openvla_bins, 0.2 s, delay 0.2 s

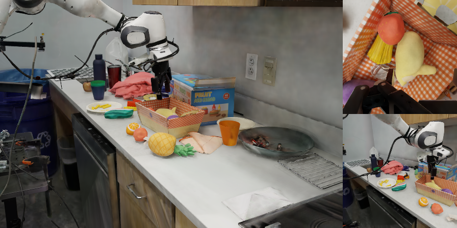R -32 -79 1485, 12 90 42, 39 -43 81, 82. Camera 508, 0 -95 -30

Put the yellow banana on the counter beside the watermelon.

131 141 134 125 122 129 237
